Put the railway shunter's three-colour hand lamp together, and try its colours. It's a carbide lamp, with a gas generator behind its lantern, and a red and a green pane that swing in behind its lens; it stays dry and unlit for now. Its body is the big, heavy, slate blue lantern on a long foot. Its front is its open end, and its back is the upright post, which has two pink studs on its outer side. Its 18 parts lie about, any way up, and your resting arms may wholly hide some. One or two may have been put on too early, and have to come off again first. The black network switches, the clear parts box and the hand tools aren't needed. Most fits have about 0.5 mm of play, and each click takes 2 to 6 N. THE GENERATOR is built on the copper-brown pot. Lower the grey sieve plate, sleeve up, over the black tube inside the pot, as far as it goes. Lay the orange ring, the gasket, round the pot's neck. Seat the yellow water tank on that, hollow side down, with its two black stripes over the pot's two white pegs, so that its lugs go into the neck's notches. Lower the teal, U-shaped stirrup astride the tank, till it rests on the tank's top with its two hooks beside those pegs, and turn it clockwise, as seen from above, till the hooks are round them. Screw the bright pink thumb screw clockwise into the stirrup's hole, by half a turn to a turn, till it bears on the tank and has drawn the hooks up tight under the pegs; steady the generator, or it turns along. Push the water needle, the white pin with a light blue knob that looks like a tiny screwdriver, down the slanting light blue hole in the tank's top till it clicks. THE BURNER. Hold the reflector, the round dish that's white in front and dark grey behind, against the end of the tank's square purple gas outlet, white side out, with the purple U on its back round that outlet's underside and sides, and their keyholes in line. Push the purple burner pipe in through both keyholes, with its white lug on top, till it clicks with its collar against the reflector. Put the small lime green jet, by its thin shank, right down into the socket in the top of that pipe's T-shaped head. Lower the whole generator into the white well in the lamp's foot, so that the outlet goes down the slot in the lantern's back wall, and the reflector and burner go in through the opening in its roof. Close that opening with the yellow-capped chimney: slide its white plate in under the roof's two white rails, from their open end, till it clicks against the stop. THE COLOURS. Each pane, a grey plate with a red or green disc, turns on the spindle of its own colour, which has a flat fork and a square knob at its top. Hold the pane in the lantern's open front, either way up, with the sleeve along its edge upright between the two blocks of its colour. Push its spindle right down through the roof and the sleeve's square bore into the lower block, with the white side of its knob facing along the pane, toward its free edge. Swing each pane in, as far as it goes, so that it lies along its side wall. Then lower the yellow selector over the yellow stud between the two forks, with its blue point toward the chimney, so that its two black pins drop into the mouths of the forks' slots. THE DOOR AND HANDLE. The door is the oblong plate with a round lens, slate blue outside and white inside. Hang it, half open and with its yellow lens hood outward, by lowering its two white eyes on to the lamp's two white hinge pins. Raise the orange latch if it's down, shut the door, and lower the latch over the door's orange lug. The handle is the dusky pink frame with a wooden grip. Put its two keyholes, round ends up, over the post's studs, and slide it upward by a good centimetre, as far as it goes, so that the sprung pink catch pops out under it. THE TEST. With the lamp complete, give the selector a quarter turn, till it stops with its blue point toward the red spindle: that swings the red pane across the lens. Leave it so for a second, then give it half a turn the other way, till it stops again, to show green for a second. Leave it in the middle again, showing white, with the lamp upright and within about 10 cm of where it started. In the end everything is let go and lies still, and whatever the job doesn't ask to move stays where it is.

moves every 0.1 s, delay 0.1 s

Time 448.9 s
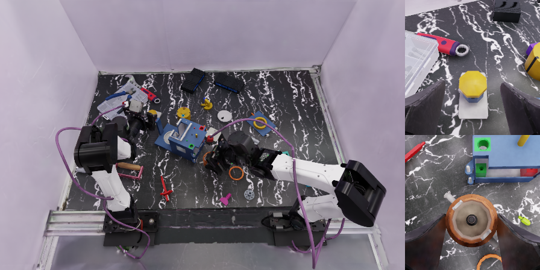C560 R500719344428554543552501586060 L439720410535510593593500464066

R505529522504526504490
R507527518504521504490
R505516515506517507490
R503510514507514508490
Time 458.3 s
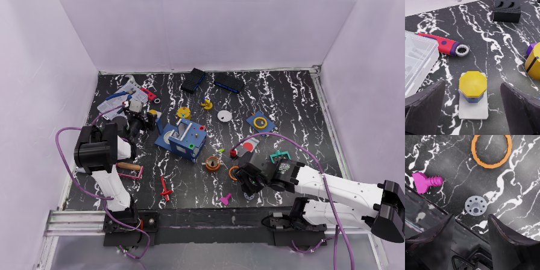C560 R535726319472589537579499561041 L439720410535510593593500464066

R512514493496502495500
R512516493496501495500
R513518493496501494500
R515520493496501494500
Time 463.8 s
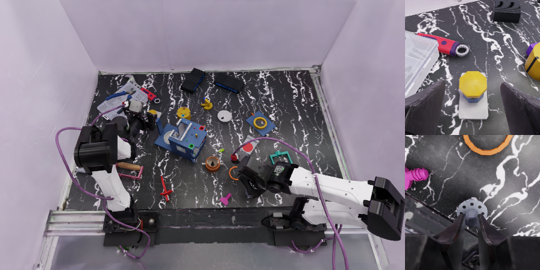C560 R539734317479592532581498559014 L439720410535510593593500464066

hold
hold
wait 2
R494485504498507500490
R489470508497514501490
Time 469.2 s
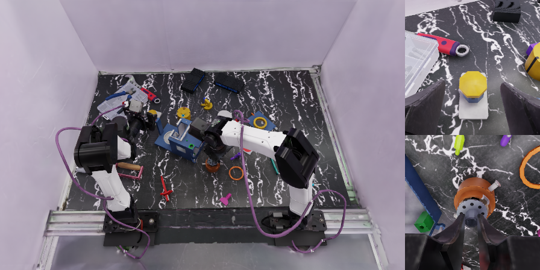C560 R501729351517596522567505426014 L439720410535510593593500464066

R499503499
R498502500
hold
R498501499
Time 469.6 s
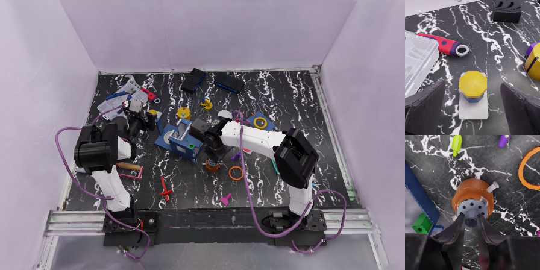C560 R501729351518596522567505426014 L439720410535510593593500464066

R498501499
hold
hold
R499500500502499500490
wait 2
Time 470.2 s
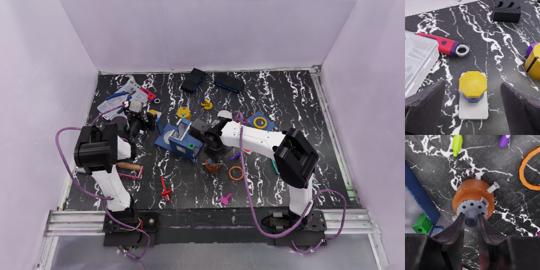C560 R501730351518596522567505426014 L439720410535510593593500464066

R499499500
R500500500
R499501500
R500501500
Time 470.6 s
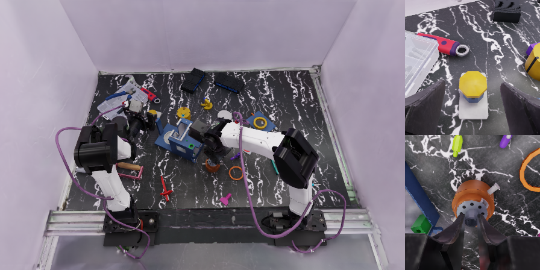C560 R501730351518596523567505426014 L439720410535510593593500464066

R500501500
R500501500
R500501500
hold
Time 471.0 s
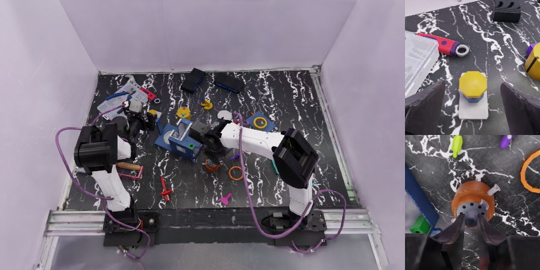C560 R501731351518596524567506426014 L439720410535510593593500464066

hold
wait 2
R499500500500500496490
R499501500500500492490
R498503501500500489490
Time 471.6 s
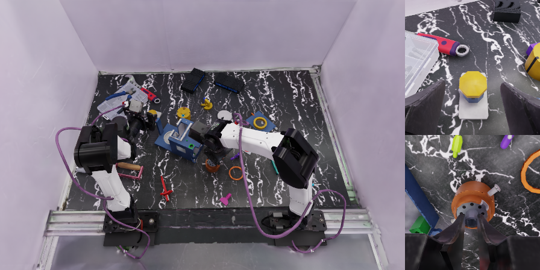C560 R501732351519595524568505426014 L439720410535510593593500464066

R498504501500500489490
R499506501500501492490
R498505501500501496490
R498503501
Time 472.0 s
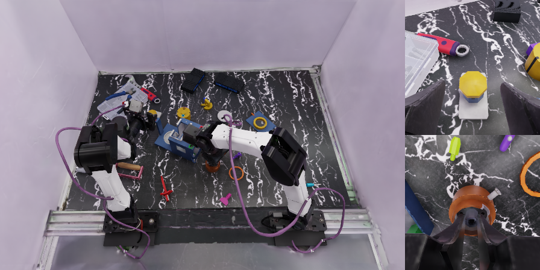C560 R501735351528593524568498427014 L439720410535510593593500464066

R498502501
R498501501
R498501501
R498501501
R498501501
R498501501
R498501501
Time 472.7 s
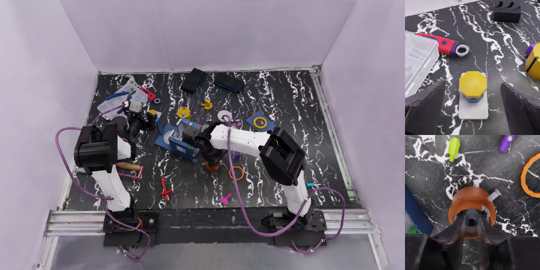C560 R501736351529593524568498427014 L439720410535510593593500464066

R498501501
R499501501
R499501501
hold
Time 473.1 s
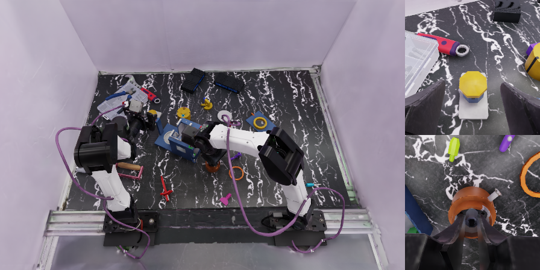C560 R501736351530593524568497427014 L439720410535510593593500464066

hold
R500501500500500501514
R500501500500500501506
R500501500500500501505
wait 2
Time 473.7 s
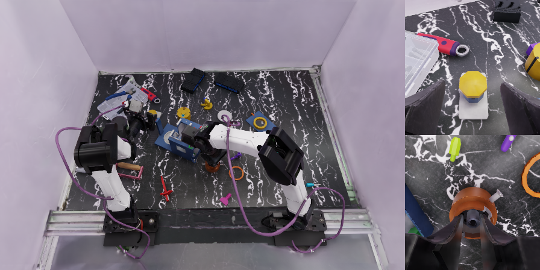C560 R501736352529593524568497427020 L439720410535510593593500464066

hold
hold
R501488499500500500500
R501476499500500499500
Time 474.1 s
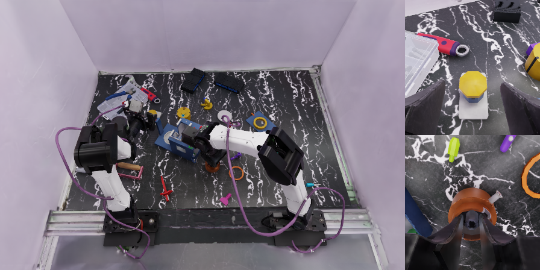C560 R501737351529593524568497427020 L439720410535510593593500464066

R500466499
R499458501
R502465499
R502474499
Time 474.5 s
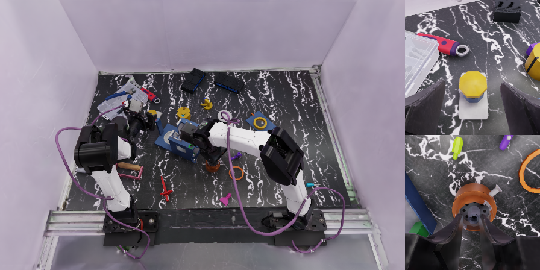C560 R501732352530593523568497427020 L439720410535510593593500464066

R503480498
R503482498
R502482499
R501482499
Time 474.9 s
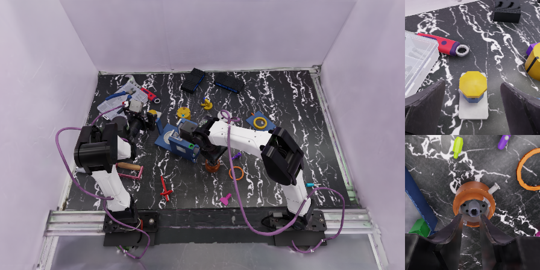C560 R501730352531592523568496427020 L439720410535510593593500464066

R501484500
R501488500
R501494500
hold
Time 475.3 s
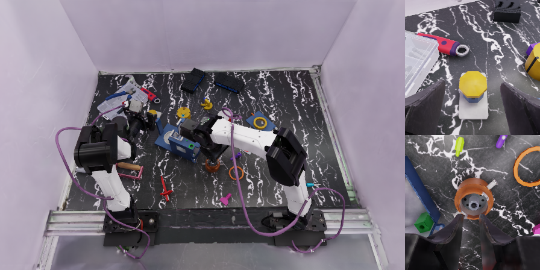C560 R501726352529593524568498426020 L439720410535510593593500464066

R500503500
R499503501
R499503501
R499503501
R499503500
R499503500
R499503500
R499503500
R499503500
R502496496503496498540 L499495500500500500520
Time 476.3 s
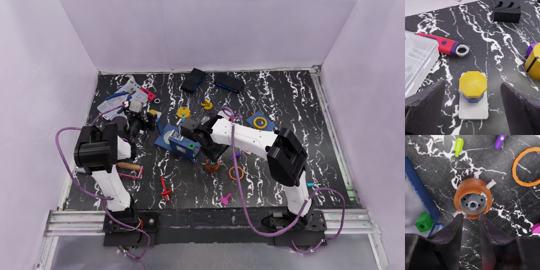C560 R501725352529592524568498426020 L439720410535510593593500464066

R506489491506492495540 L498491500500500500520
R510489485510487493540 L495483499498500499515
R516490481513483491528 L495475498497500498500
R522493481516480490523 L491468498494500495500
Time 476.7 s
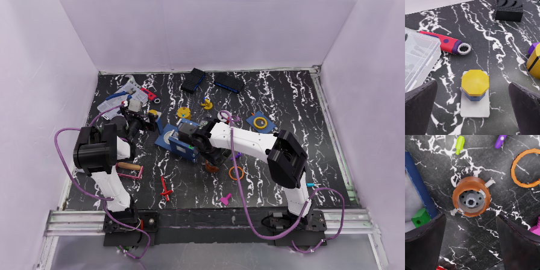C560 R502725349532590531572498431068 L438719409534511593594499466086

R521496485518479491511 L488467498491499492500
R521500489519479491500 L487478496484498487500
R520502492519479491500 L488489494478498483500
R520504495520479492500 L490498493475497480500
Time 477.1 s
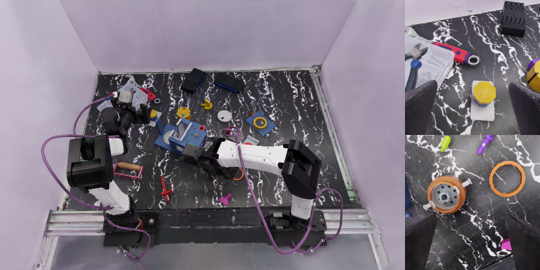C560 R509726341532581550584500446085 L432707410531513594595493470086

R521504496520479492500 L491501493474497479500
R522506497521479493500 L493502493474496478500
R522506498522480493500 L494499494476495477500
R523512503522481493500 L494494496477493477500
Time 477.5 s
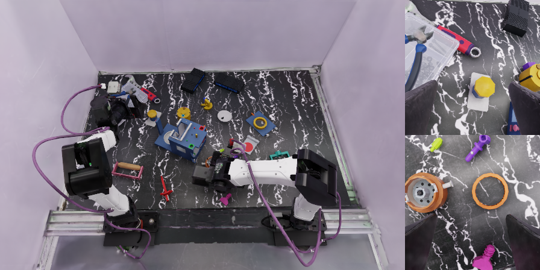C560 R516729337528570566592499461085 L427706411529525592594475478086

R524518507522482494500 L495492498478492477500
R516512509517487496500 L495489501478491478500
R505504508512491499500 L495490503478491478500
R493494508508495502500 L495493506477489478500
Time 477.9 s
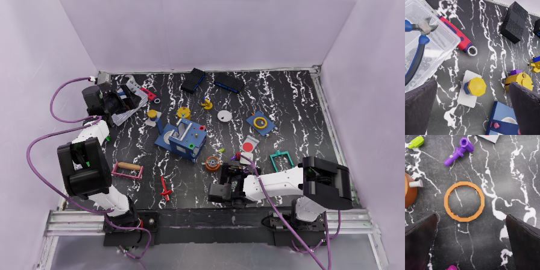C560 R527736337521555581598496478085 L423700414526537589588453493086

R495494505505497501500 L496498508476488478500
R501496503504498499500 L499499512475486479500
R503497502503498498500 L502496515475485480500
R503498501502498499500 L510494520475483483500
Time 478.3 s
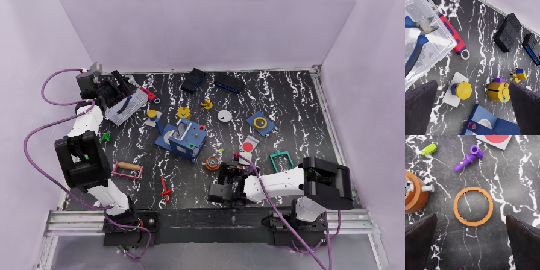C560 R525735338517551584598499480085 L420695420523547585578439512086

R503500500 L518494523474483484500
L532501521474484488500
L539509517473485492500
L537516508475487495500
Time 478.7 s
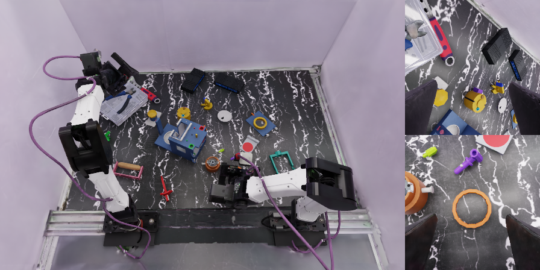C560 R526735339516550585598499482085 L424689431518558579568434533086

L538521502476488499500
L537523497478489501500
L539523495479490504500
L541525492480492506500
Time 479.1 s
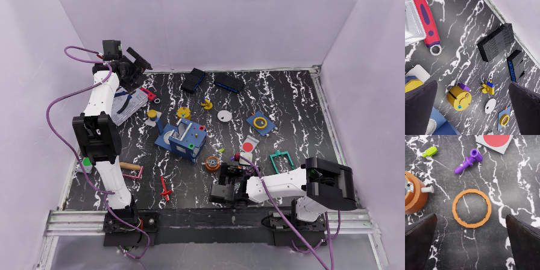C560 R526735339516550585598499482085 L437692435513571569564440549086

L541527488481494508500
L539529484481494509500
L523523484485495507500
L521523482486495509500
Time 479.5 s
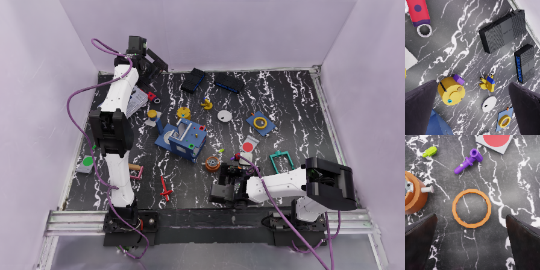C560 R526735339516550585598499482085 L450697435508579561565450557086

L521525479486496510500
L528526479486497512500
L524523481489498510500
L524526476488499511500
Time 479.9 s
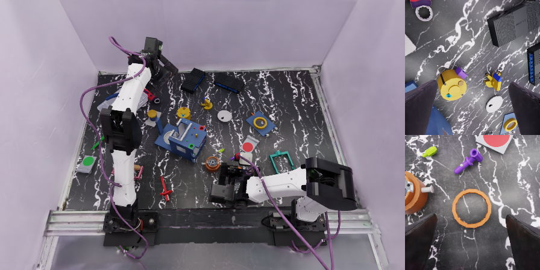C560 R526735339516550585598499482085 L460703432500585552568462562086

L519527473488499513500
L520530472487499515500
L514526477489498513500
L514527475489500513500
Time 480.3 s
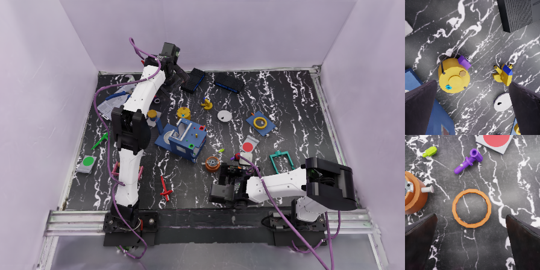C560 R526735339516550585598499482085 L467709427494588547572471564086

L508525474490499513500
L504523476490499513500
L502524477491499512500
L503524478490500511500
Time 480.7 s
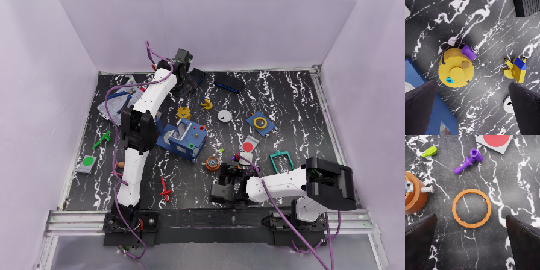C560 R526735339516550585598499482085 L473716422486590541575483564086

L501519481492500510500
L497518482492499509500
L495516484493499508500
L493514486494499508500
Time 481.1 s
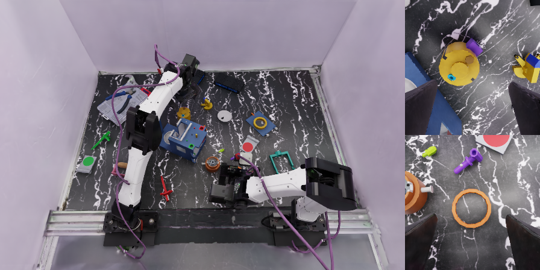C560 R526735339516550585598499482085 L476720419482591537577489563086

L493515485494500508500
L493518484493500508500
L494520483493500507500
L495515486494500506500
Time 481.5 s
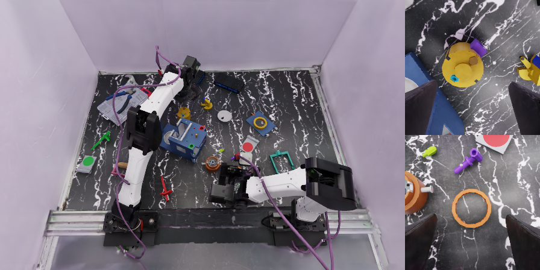C560 R526735339516550585598498482085 L475722418480591536577492564086

L496512488495500506500
L497507491497500505500
L497507491497500505500
L497507491497500505500
L496507491497500505500
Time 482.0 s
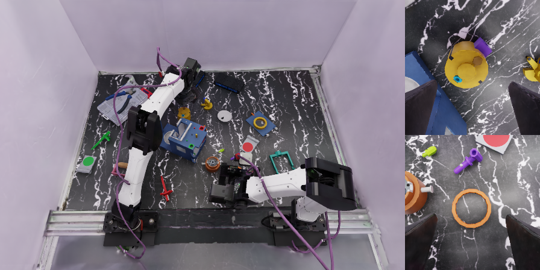C560 R526735339516550585598498482085 L475724417479592534577494564086

L496507491496500504500
L496506492497499503500
L496504494497499502500
L497504495498499502500
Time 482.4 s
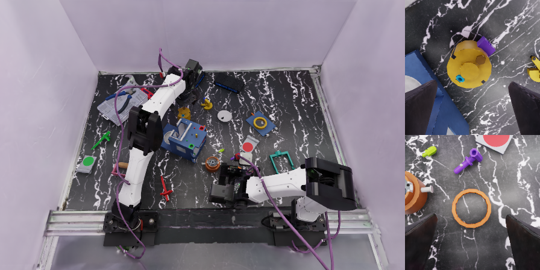C560 R526735339516550585598498482085 L474725416476591533577497564086

L499502497
L499501499
hold
hold
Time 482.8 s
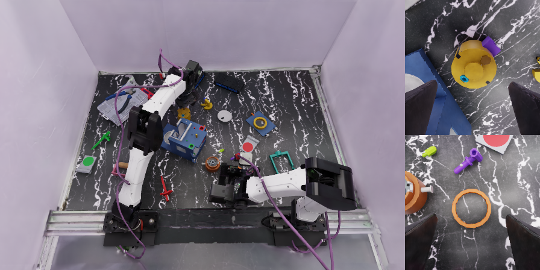C560 R526735339516550585598498482085 L473725415474591532577499564086

hold
hold
hold
hold
